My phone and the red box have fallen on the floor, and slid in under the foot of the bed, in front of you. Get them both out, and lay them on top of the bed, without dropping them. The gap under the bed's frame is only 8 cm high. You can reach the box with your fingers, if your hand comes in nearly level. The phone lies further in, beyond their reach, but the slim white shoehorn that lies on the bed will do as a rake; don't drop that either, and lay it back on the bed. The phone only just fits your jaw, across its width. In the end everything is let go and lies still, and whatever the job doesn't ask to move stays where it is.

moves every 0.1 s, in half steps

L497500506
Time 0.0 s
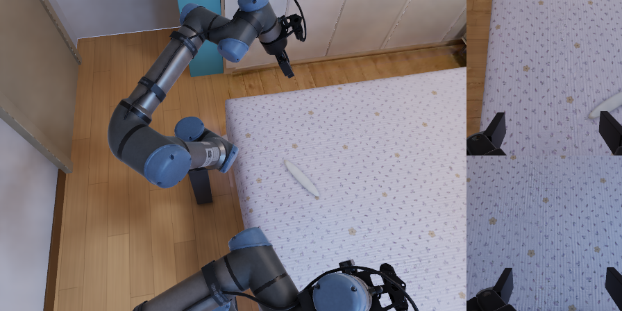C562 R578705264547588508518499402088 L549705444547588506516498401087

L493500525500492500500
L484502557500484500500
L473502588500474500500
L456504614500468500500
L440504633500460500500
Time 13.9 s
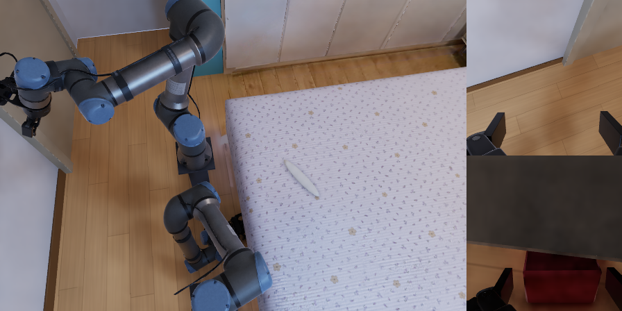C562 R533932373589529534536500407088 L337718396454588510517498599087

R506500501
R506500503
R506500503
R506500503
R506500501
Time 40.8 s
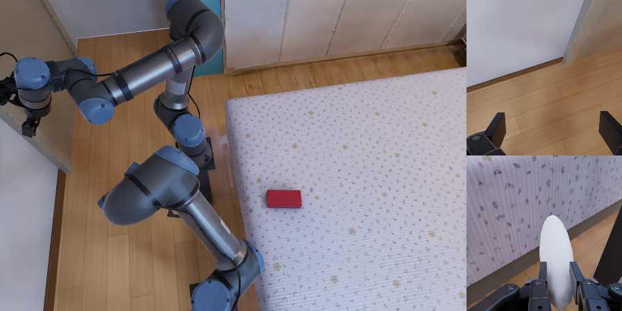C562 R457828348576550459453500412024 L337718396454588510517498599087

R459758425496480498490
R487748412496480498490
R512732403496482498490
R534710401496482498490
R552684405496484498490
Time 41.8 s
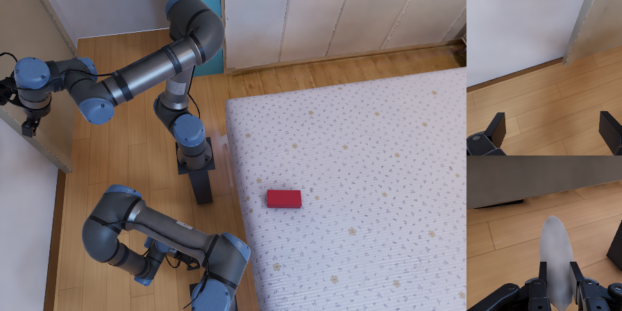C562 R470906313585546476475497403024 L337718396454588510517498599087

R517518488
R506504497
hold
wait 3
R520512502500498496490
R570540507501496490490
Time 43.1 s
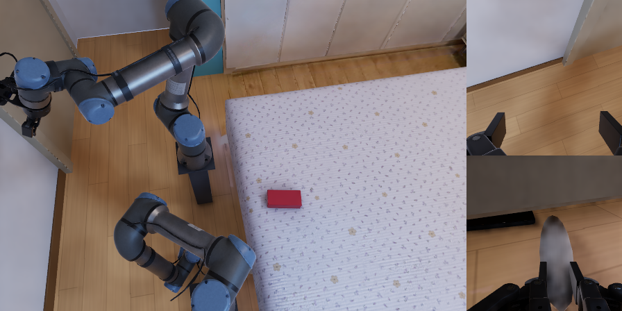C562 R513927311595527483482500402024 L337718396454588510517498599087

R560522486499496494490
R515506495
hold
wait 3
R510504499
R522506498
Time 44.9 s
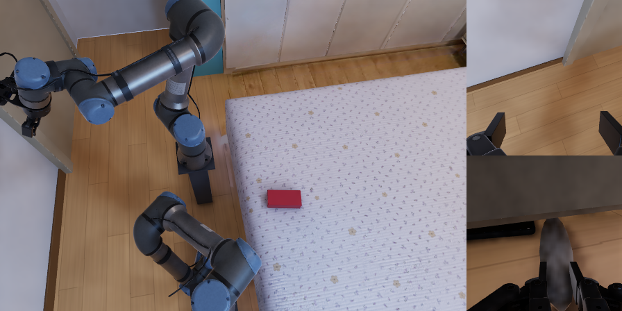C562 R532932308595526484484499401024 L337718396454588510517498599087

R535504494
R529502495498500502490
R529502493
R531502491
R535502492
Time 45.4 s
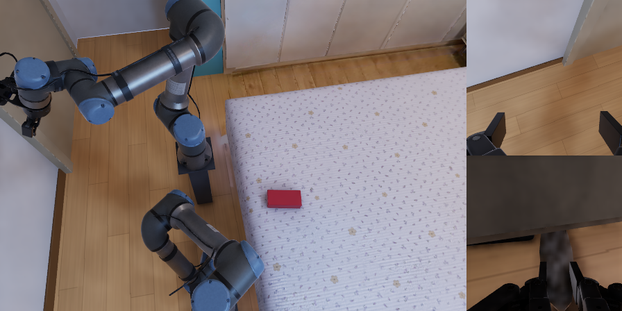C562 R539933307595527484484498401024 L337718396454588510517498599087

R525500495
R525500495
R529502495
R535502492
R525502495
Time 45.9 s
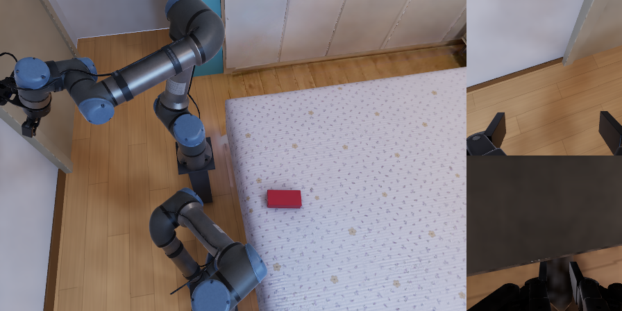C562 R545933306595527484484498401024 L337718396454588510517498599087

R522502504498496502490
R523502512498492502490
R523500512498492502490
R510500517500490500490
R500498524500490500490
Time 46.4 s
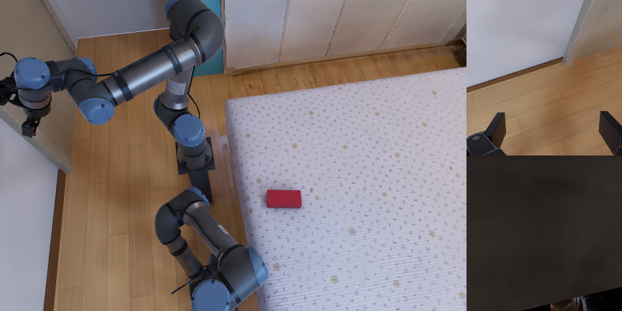C562 R549933309595528489490497401024 L337718396454588510517498599087

R495500532500486500490
R496500522500490500490
R496500524500490500490
R495500526500490500490
R495500534500488500490
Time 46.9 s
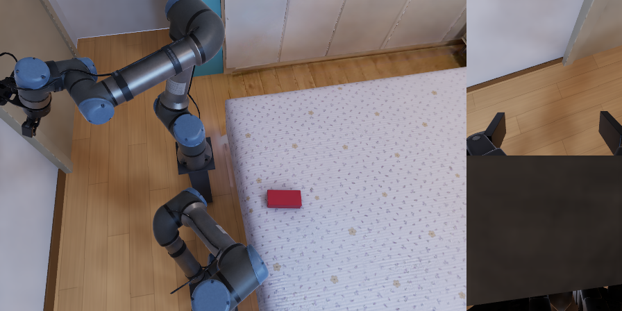C562 R548933314596528496497496400024 L337718396454588510517498599087

R493502525500492500490
R496502524500492500490
R493500527500490500490
R492500535500486500490
R494500523500490500490
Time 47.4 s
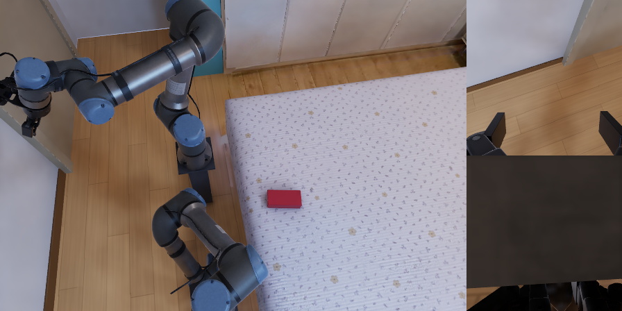C562 R546933321596528505506496400024 L337718396454588510517498599087

R496502524500490500490
R495500526500490500490
R495500534500488500490
R496500522500492500490
R494502523500492500490
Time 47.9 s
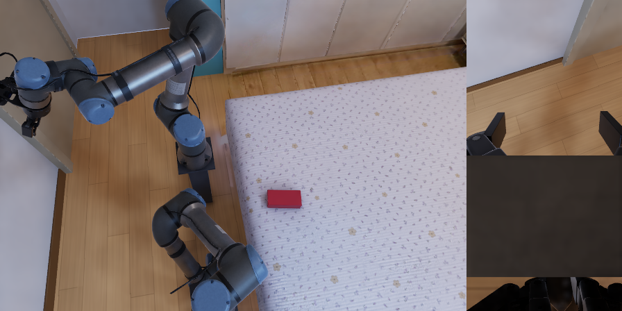C562 R545933327595528512513496401024 L337718396454588510517498599087

R493502525500490500490
R493502533500488500490
R496500522500490500490
R492500521500492500490
R488500519500492500490
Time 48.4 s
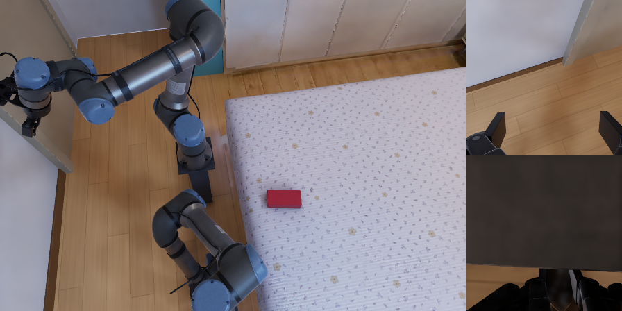C562 R544933333594528519521496402024 L337718396454588510517498599087

R484500522500490500490
R486500519502492500490
R485498507
R486496497502500498490
R483494494
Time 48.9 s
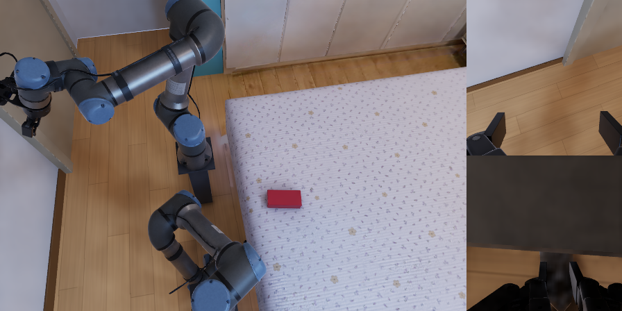C562 R540933335593528523525497403024 L337718396454588510517498599087

R484494496
R484494498502500498490
R486494497
R486496499
R492498499
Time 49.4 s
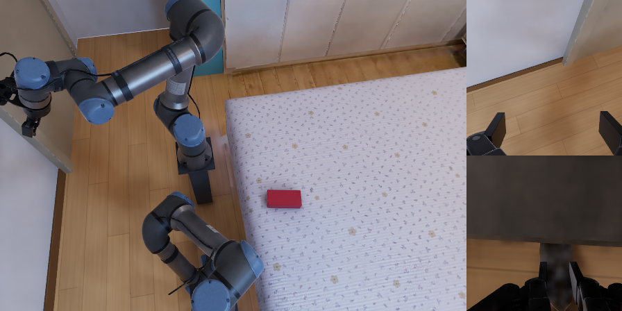C562 R537932334594526523525498403024 L337718396454588510517498599087

R488490499502500500490
R484480496
R480472496
R486482497502500500490
R494492497
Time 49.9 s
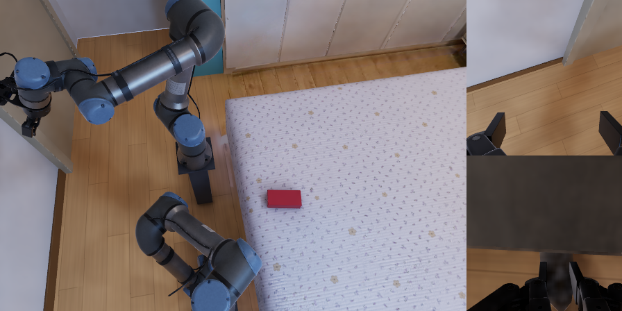C562 R534928334594526524525500403024 L337718396454588510517498599087

hold
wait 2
R493502507
R473508531
R440514570500502498490
R414512610502504498490
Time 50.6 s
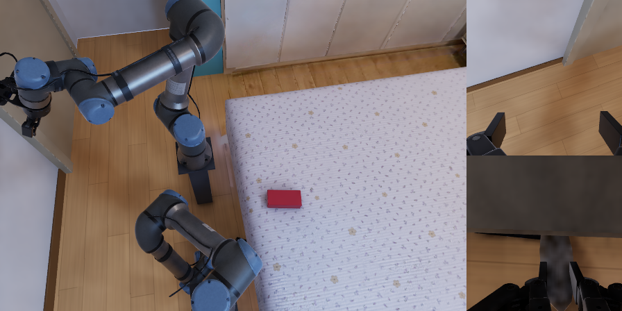C562 R528929341594525523524500403024 L337718396454588510517498599087

R401502639502506498490
R399484658500506498490
R407468665500506496490
R421454657
R442452631502504498490
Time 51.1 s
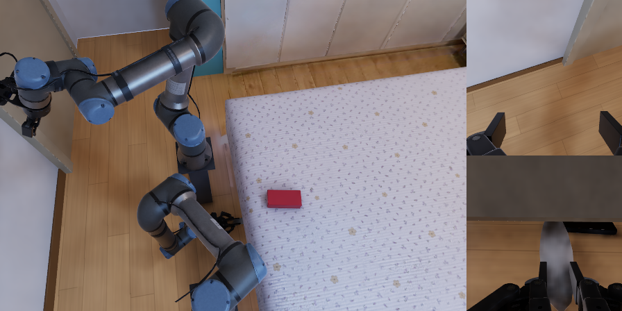C562 R507924375595523519520500402024 L337718396454588510517498599087

R463464587
R484482543
R495494512
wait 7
R508510503
R516518506
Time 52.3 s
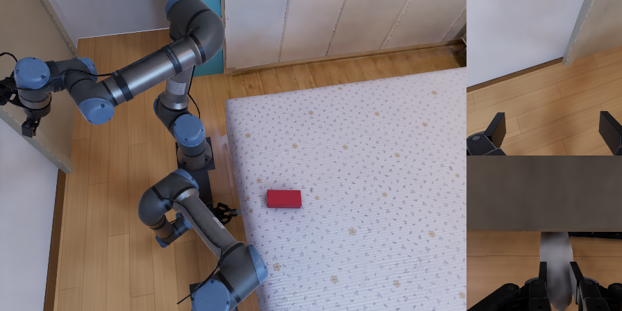C562 R505921383596523519519500402024 L337718396454588510517498599087

R523526508500502502490
R524526504500502504490
R522524504
R522524504500500504490
R524524504
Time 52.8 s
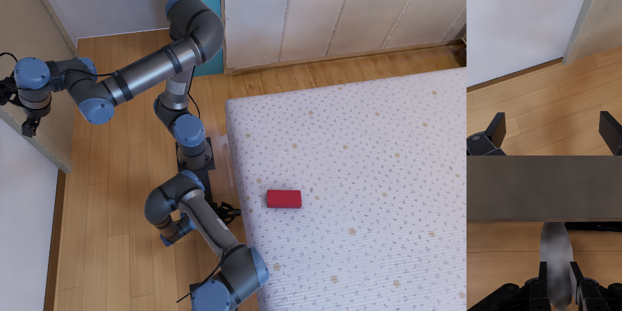C562 R509926385595525518518501402024 L337718396454588510517498599087

R526526505500502504490
R526526505
R524524504
R526518503502500502490
R528516503
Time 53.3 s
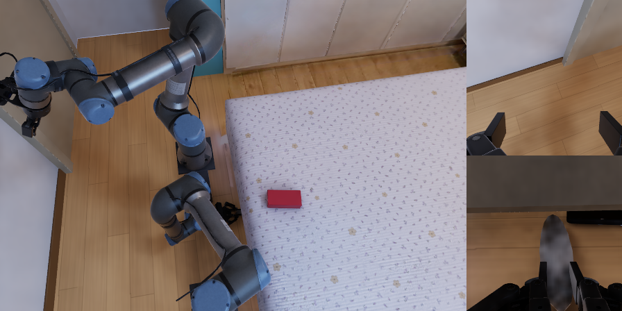C562 R514931387595527517517502402024 L337718396454588510517498599087

R532514503
R526512501
R526508497500504502490
R529508493502506502490
R531508491502508502490
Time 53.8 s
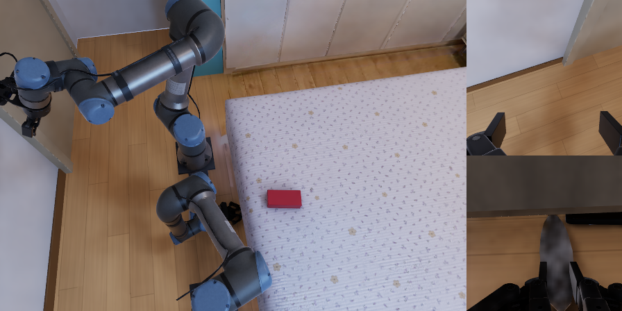C562 R520933387595528515515503401024 L337718396454588510517498599087

R518504482500512500490
R507502471500520500490
R501502470500520500490
R497502474502516502490
R497500474500514502490
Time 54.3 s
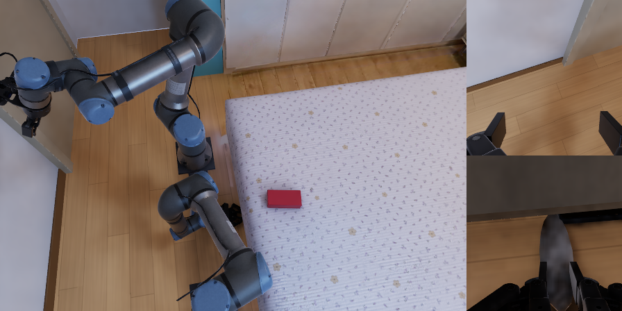C562 R522933382596529504503504400024 L337718396454588510517498599087

R493500471500514500490
R495500475500512500490
R494502479500510500490
R494500481500508500490
R492500483500508500490
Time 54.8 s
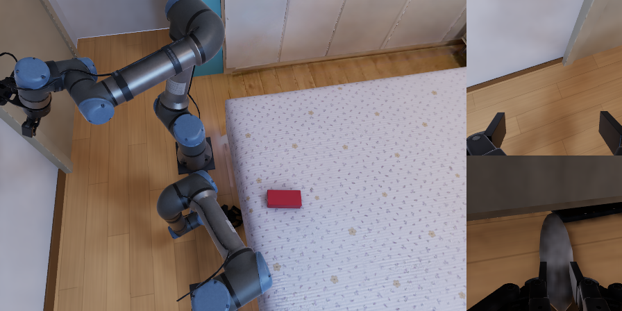C562 R520933377596529495494504400024 L337718396454588510517498599087

R491500485
R491500485500506502490
R493500487
R495500489500504500490
R495500489500504500490
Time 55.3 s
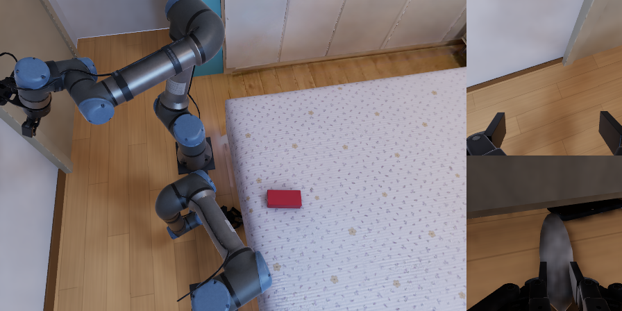C562 R519933374595529492491504401024 L337718396454588510517498599087

R495500489500506500490
R495502489498506500490
R497502494
R497502494500504500490
R499502490
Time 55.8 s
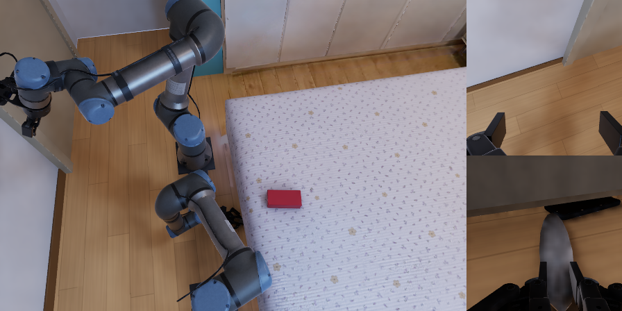C562 R518933372595529489487504401024 L337718396454588510517498599087

R497502490500504500490
R497500494
R497500494500504500490
R499500494
R497500494500504500490
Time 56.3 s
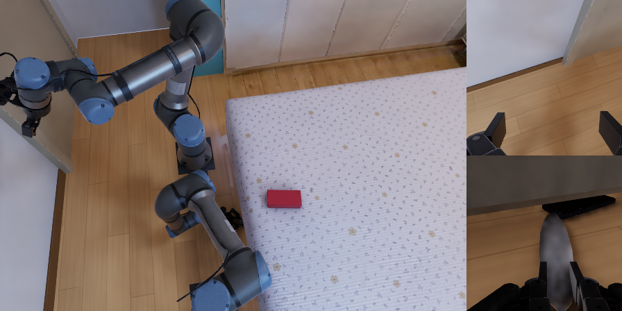C562 R517933371595529486485504401024 L337718396454588510517498599087

R496500496
R497500494500504500490
R496500496
R497500494500504500490
R496502496
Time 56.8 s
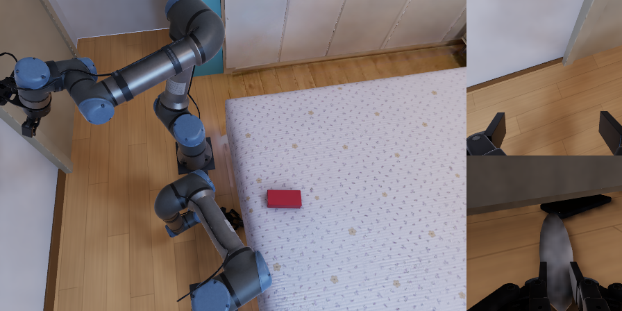C562 R516933370594529485483504402024 L337718396454588510517498599087

hold
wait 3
R512500503
R523500508500496500490
R533500511500492500490
R531500509498492500490
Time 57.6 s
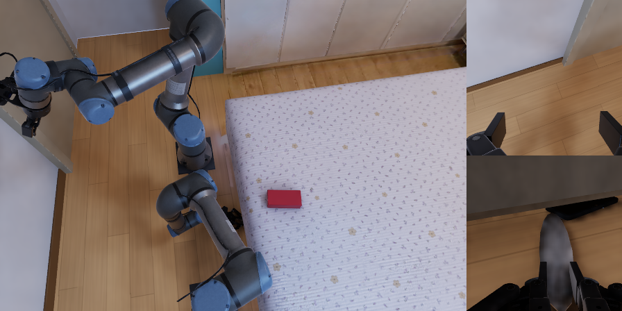C562 R520933371595530487485504401024 L337718396454588510517498599087

R531500509498492498490
R531500509500492498490
R533500509500492500490
R531500507500492500490
R532500505500492500490
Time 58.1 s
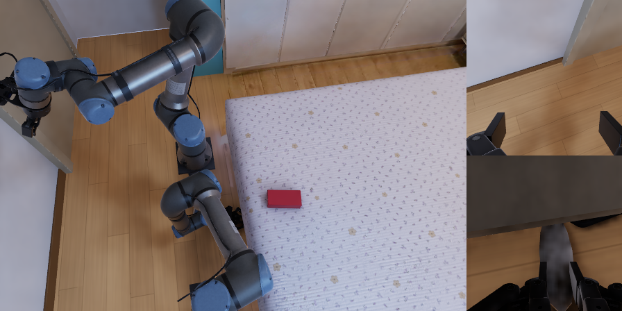C562 R526933374595529493491504400024 L337718396454588510517498599087

R532500503500492500490
R536502500500492500490
R526502499
R526502497500494500490
R528500497500494500490
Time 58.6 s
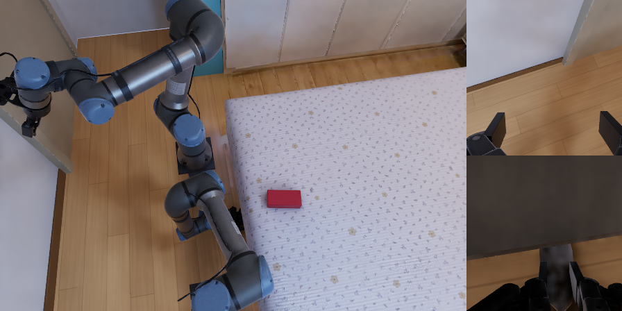C562 R533933375596529498496504400024 L337718396454588510517498599087

R535500496500492500490
R524500497500494500490
R523500492
R527500489
R529502487502500500490
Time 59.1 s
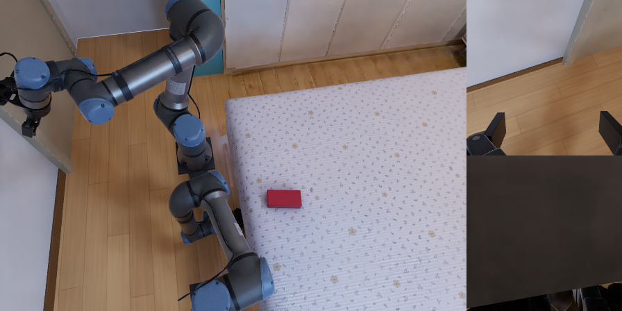C562 R539933373595530501500505400024 L337718396454588510517498599087

R514502479502512500490
R501502472500522500490
R493500467500530502490
R491498471500528502490
R487498471502528502490
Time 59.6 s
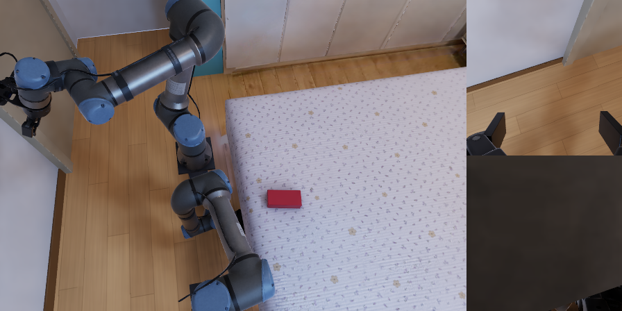C562 R539933367594530484482505402024 L337718396454588510517498599087

R485498472500526500490
R488500479502518500490
R486500480500516500490
R482498480502514502490
R476498477500516502490
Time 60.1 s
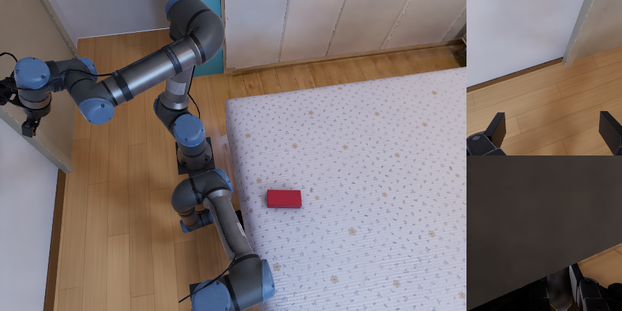C562 R535933361590531471468505406024 L337718396454588510517498599087

R484498484500510500490
R484500484500510500490
R484500484500510500490
R480500480500512500490
R482498484500510500490
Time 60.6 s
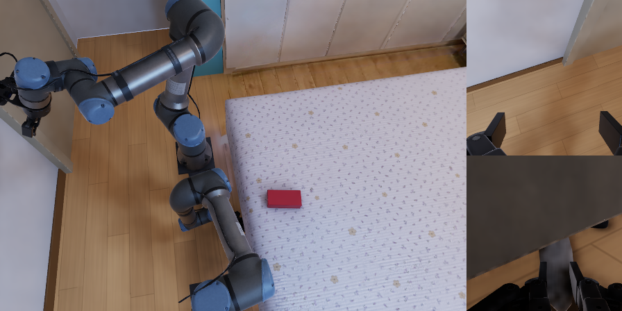C562 R531933357588531463460505409024 L337718396454588510517498599087

R483500486502508500490
R485500488502506502490
R485498488500506500490
R487498489
R487498491500504500490
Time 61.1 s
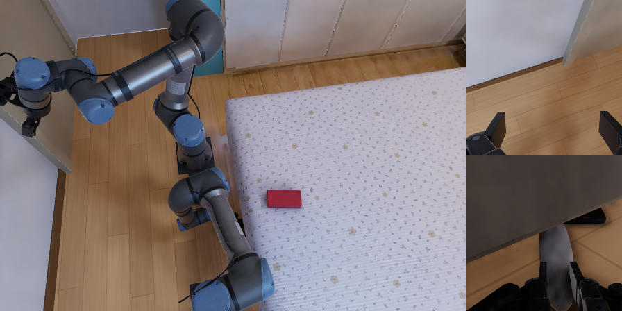C562 R528933354586531459455505411024 L337718396454588510517498599087

R491500491500504502490
R493500493
R492500495500504500490
R492500495
R492500495502504500490
